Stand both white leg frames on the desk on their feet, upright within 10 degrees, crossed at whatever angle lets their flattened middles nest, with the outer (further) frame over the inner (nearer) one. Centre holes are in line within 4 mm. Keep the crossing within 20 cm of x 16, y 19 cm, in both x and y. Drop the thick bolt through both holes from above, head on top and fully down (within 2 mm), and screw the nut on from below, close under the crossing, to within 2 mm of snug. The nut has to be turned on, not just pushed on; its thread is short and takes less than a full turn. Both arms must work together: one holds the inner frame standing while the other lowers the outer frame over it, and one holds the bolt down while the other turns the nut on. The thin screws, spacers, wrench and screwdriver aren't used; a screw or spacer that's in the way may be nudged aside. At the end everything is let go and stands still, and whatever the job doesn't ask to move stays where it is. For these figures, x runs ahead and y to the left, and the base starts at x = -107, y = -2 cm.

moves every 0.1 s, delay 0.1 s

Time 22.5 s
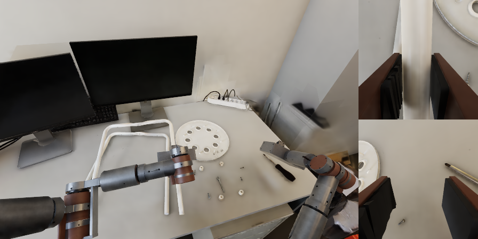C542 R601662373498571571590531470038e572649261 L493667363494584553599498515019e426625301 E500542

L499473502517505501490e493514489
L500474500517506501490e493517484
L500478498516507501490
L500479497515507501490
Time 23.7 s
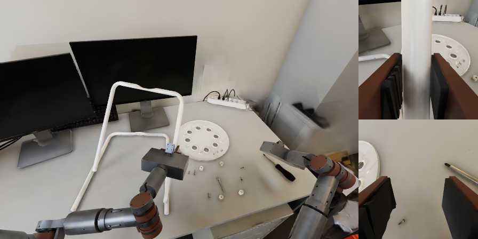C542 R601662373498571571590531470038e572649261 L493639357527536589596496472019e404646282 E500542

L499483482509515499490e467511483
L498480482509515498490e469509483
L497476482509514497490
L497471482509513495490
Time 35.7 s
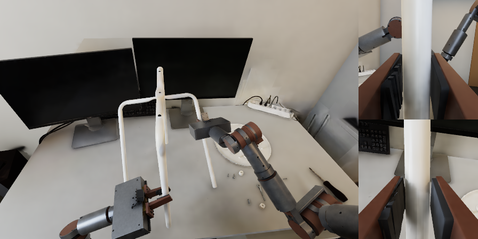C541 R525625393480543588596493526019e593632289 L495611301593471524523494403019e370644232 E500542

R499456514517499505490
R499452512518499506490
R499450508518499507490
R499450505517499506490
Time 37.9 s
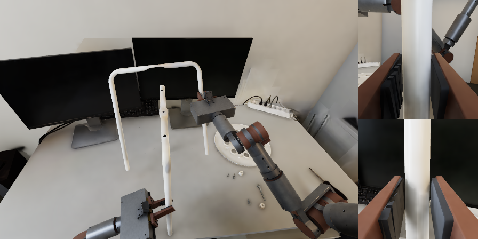C541 R524595400474504597596492526019e597632289 L496628300593473526525493403019e377644224 E500542

hold
R499501497501499501490e500503496
R496502488503498503490e497510482
R496504477506498505490e492518465
R497506466508498506490e489522449
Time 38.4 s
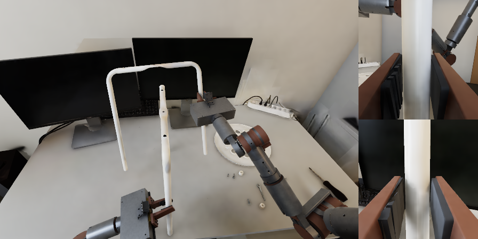C541 R523594396472498596596494528019e596635284 L496628300593473526525493403019e377644224 E500542

R500507457509499506490e487522435
R506506452509500506490e485519426
R511508451509500504490e486513421
R514504451509501503490e486505422
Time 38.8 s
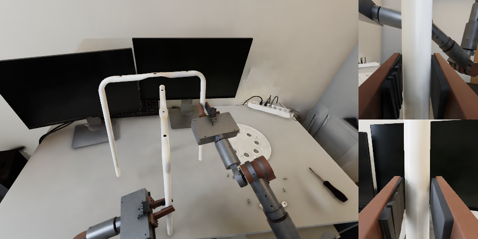C541 R524595378471480594596498529019e591643257 L496628300593473526525493403019e377644224 E500542

R516508454507502500490e488498428
R514505460506502498490e489494438
R511507471503502498490e492492455
R507504483e495494473
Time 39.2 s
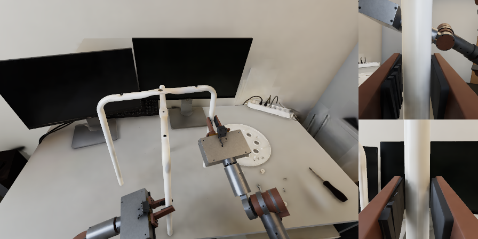C541 R530595360473469591596495527019e586643230 L496628300593473526525493403019e377644224 E500542

R502503493e498497489
hold
hold
hold
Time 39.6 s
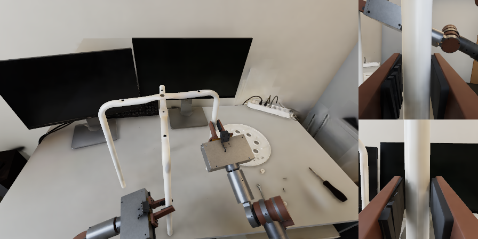C541 R531596357474469591597494526019e585642224 L496628300593473526525493403019e377644224 E500542

hold
R501506500e496498495
R502520499e483492483
R503533498e474486475
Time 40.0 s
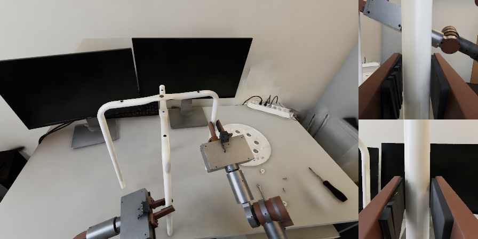C541 R531598357473468591596494526019e583641222 L496628300593473526525493403019e377644224 E500542

R503531497498500499490e477487479
R502516498e490493490
R501503500
hold
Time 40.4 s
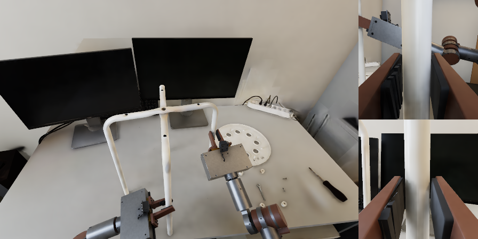C541 R532607356473470592596494526019e576637216 L496628300593473526525493403019e377644224 E500542

hold
hold
R499500500e497498499
R498500500e495498499
Re497499499
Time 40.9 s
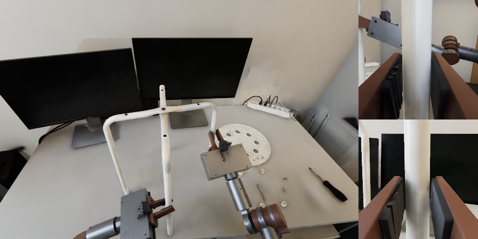C541 R532607356473470591596494526019e575637215 L496628300593473526525493403019e377644224 E500542

Re498499500
hold
hold
hold
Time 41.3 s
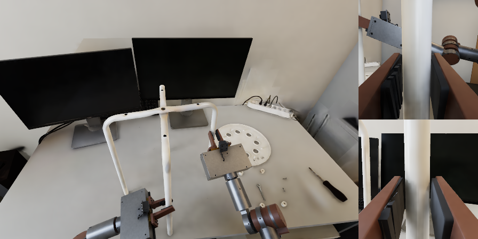C541 R532607356473470592596494526019e575636215 L496628300593473526525493403019e377644224 E500542

hold
R500501500500500500514
R500500500500500500514
R500500500500501498506
hold
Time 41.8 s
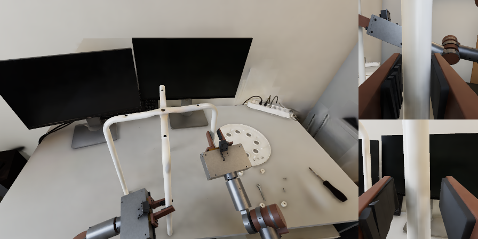C541 R532607356473470591596496527034e574636215 L496628300593473526525493403019e377644224 E500542

hold
hold
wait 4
R502503491e495494488
R507509473e490483467
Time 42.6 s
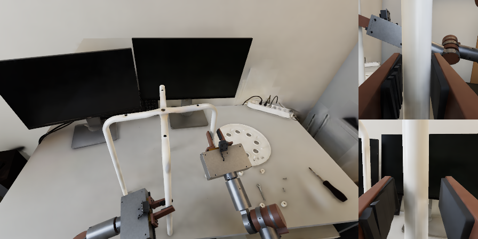C541 R531607355473469591596495527033e574635214 L496628300593473526525493403019e377644224 E500542

R510512470e491481464
R506508485e496490482
R502503497
hold
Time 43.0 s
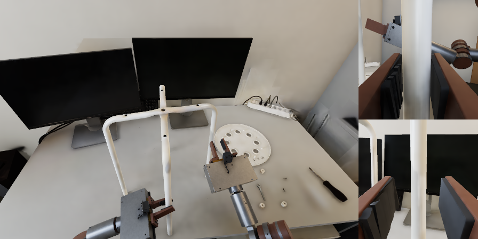C541 R534610347473470591596494526033e572631204 L496628301593473526525493403019e377644224 E500542

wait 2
R498498498502498499500e503502501
R492495494507493496500e515509506
R486494489512487491500e532519513
R481497483515481486500e548525521
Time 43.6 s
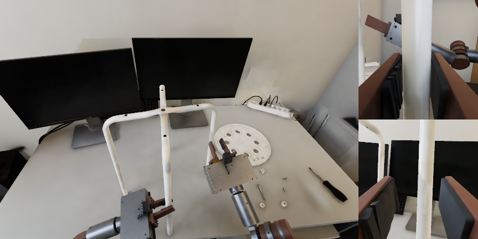C541 R532608345465464587594488533033e577633207 L496628301593473526525493404019e377644224 E500542

R480504478517476482500e559526529
R484514474517474478500e567524537
R491523474515473476500e569517542
R500532478513474474500e568511546
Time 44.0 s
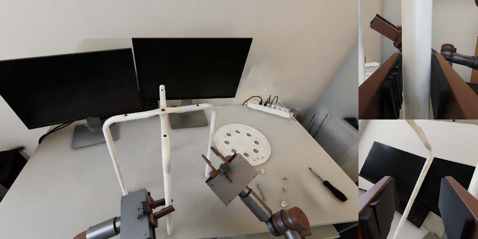C541 R524611334427461557569454557033e601643219 L496628301593473526525493403019e377644224 E500542

R511535485510478474500e561503544
R517533491506483477500e552498539
R518527495504488482500e540495530
R513516498503493489500e523496518
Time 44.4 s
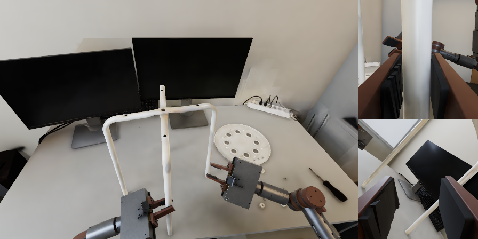C541 R528626327404486526528429565033e624645235 L496628301593473526525493403019e377644224 E500542

R506506501501497495500e509498508
hold
hold
hold
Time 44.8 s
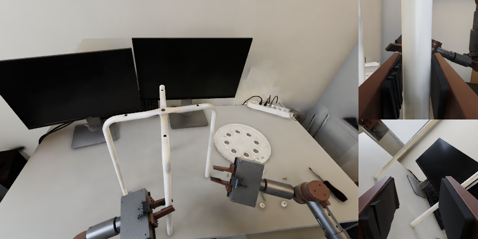C541 R530628327403493522520426564033e629644240 L496628301593473526525493404019e377644224 E500542

hold
R496501497500498499500e500500502
R486504487502492496500e502499512
R476508474504485490500e506497525
R473515465506480484500e509495536
R477525459509475479500e511491547
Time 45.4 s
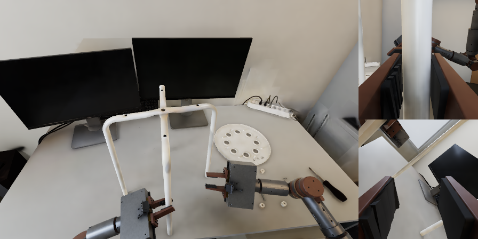C541 R523632319400504506501423563033e631643248 L496628301593473526525493404019e377644224 E500542

R489536458511474473500e514486554
R507546464512475468500e516480558
R528551478514477465500e517474559
R548552494516480461500e518468559
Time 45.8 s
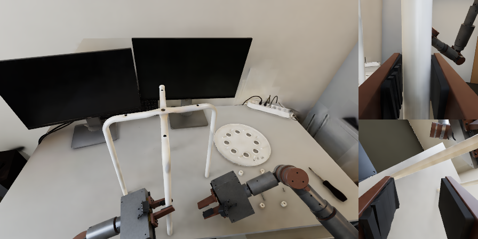C541 R522650301416547473446426540033e637636269 L496628301593473526525493404019e377644223 E500542

R565547511518485460500e518464555
R576536527519490461500e519461548
R579522537519494464500e518461541
R576509541518497468500e516463534
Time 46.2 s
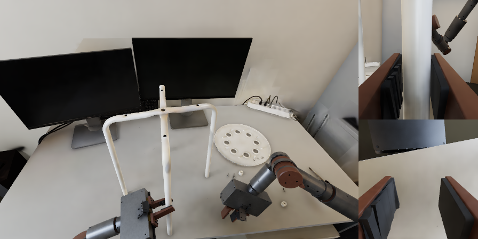C541 R551669307464591479407466511033e645622290 L496628301593473526525493404019e377644223 E500542

R564499537515499475500e513468525
R550495530512500481500e510475518
R527495518507500490500e505486510
R509497507503500497500e502495504
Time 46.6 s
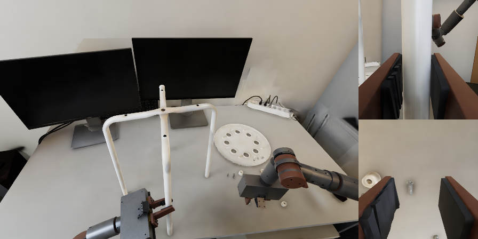C541 R576670321497600498400498506033e650610300 L496628301593473526525493404019e377644223 E500542

R502499501
hold
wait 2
R500512500e499504496
R501534499e500512488
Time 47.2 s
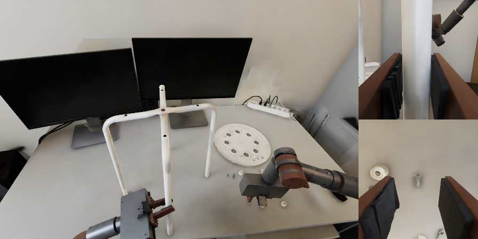C541 R577670322499600500400499506033e650609301 L496628301593473526525493404019e377644223 E500542

R503538496e500513486
R503520495e500506493
R501504497
hold
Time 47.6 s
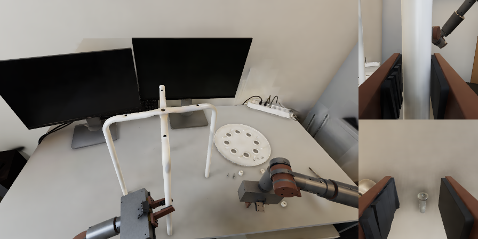C541 R579681321500600500400500506033e651612297 L496628301593473526525493404019e377644223 E500542

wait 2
R499501500
R498501500
R498501500
hold
R499501500
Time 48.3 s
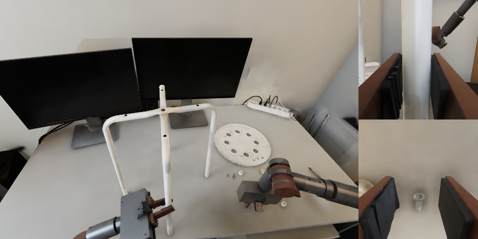C541 R578681321500600500400500506033e650613297 L496628301593473526525493404019e377644223 E500542

R499502500
R500503500e501495504
R500503500e502494505
R501501501
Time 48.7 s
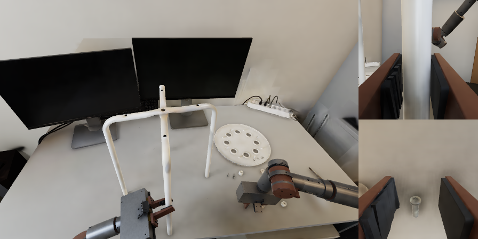C541 R577682321499600500400499506033e650612298 L496628301593473526525493404019e377644223 E500542

R500502500
R500503500
R500502500
R500502500
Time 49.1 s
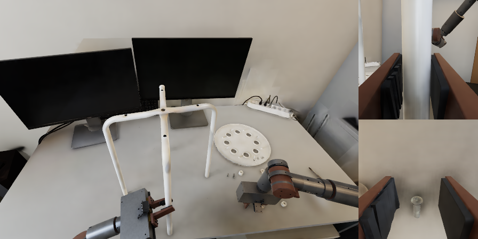C541 R577683322499600500400499506033e650612298 L496628301593473526525493404019e377644223 E500542

R500503500
R500503500
R500502500e500495504
R500500500
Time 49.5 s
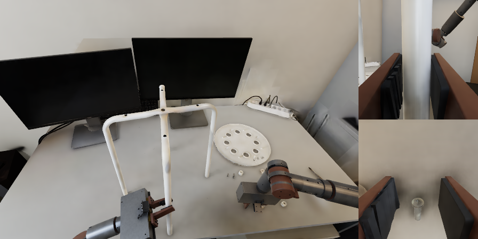C541 R577684322499600500400499505032e651612298 L496628301593473526525493404019e377644223 E500542

R500500500
R500500499
R500499499
R501498500
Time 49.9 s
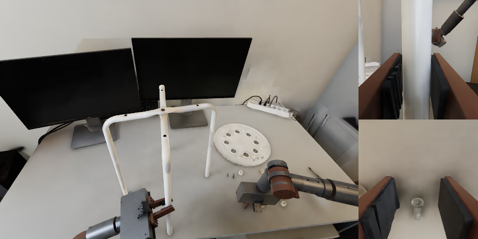C541 R577684322499600500400499506032e651610299 L496628301593473526525493404019e377644223 E500542

hold
hold
R500499500
R500499500500500500495
R500500500500500500495
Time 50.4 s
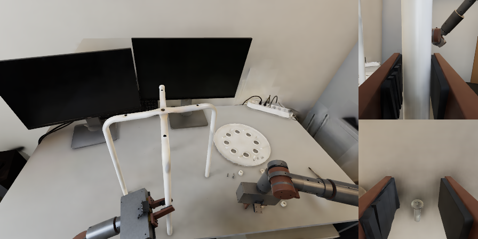C541 R577684321499600500400499506031e651610299 L496628301593473526525493404019e377644223 E500542

R500500500500500500493
R500500500500500500493
R499500499500500500493
R500500500500500500493
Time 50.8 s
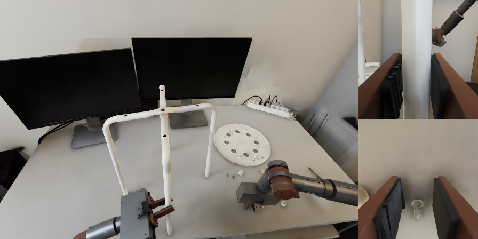C541 R577684321499600500400499506022e651610299 L496628301593473526525493404019e377644223 E500542

R500500500500500500493
R500500500500500500493
R500500500500500500494
R500499500500500500495
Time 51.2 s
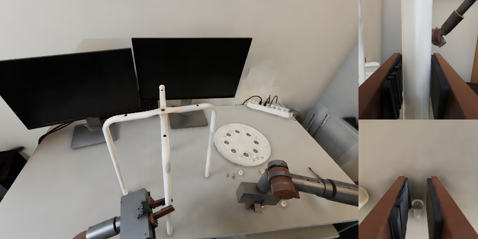C541 R577684321499600500400499506012e651610299 L496628301593473526525493404019e377644223 E500542

R500500500500500500495
R500500500500500500495
R500500500500500500495
R500500500500500500495
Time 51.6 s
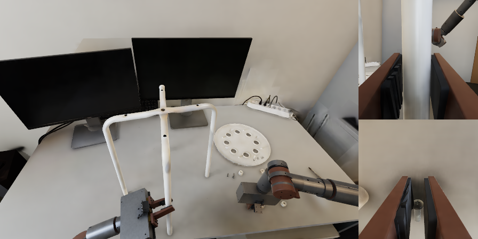C541 R577684321499600500400499506008e651610299 L496628301593473526525493404019e377644223 E500542

R500500500500500500507
R500492500
R500485500
R500473501
R500462501
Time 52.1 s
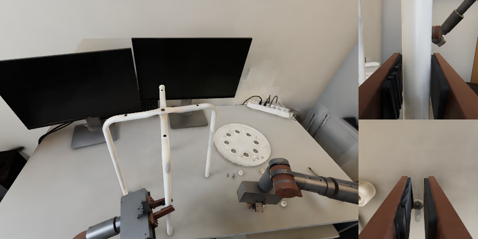C541 R577679321500600499400500506009e651609300 L496628301593473526525493404019e377644223 E500542

R499476502
R499494502
hold
hold
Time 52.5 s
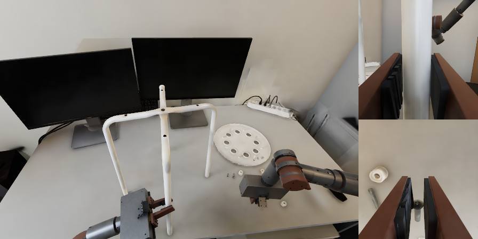C541 R577671322499600500400499505009e651605303 L496628301593473526525493404019e377644223 E500542

R496495506500502502500e500498502
R485480522501510507500e500491508
R472457541503519514500e500482515
R462431557504524522500e501473519
R456405566503528528500e502466522
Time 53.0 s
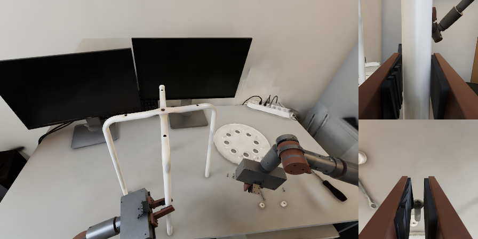C541 R568658333484599503405483525009e651600307 L496628301593473526525493404019e377644223 E500542

R455381566502528532500e501461523
R457358558501525536500e502456522
R465347543500521537500e504455518
R476347526499516536500e504457514
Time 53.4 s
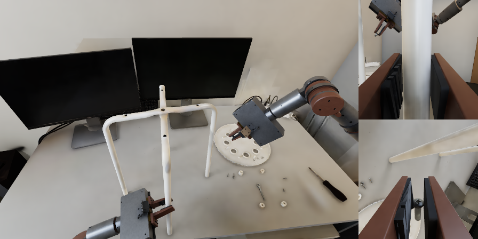C541 R549605358442579518442444559009e652584316 L496628301593473526525493404019e377644223 E500542

R487366509498510530500e504464509
R494395498499505523500e503472506
R498437495500502514500e503483503
R501476499500501505500e501493501
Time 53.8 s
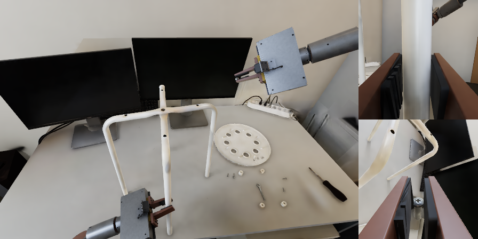C541 R543553361418550526477429566009e654570320 L496628301593473526525493404019e377644223 E500542

R500496500
hold
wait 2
R487504497495497503500e493505503
R454512489480492511500e474517511
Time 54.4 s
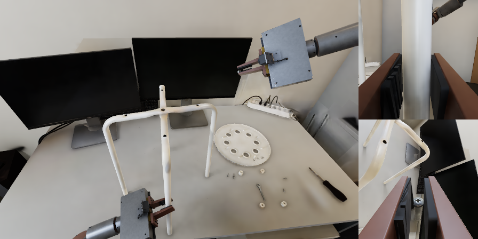C541 R542550361416548525480429568009e652570321 L496628301593473526525493404019e377644223 E500542

R419519478464487519500e452529517
R399523470454485522500e436538517
R402523469452488519500e434538510
R416520472457491514500e440532504
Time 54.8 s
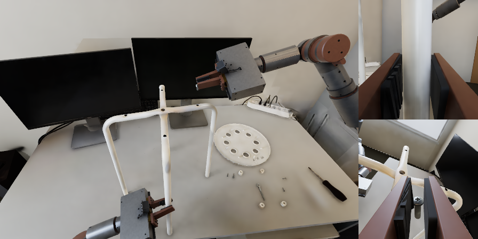C541 R508557352404526488480470593009e634580326 L496628301593473526526493404019e377644223 E500542

R447514482473494508500e461520500
R479506492490498503500e484508500
R496502498
hold
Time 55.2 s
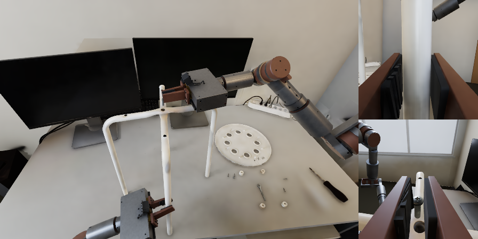C541 R489562345404510475475500597009e619589327 L496628301593473526525493404019e377644223 E500542

hold
hold
R500504501e499502499
R499511502e499506498
R499512502e499506498
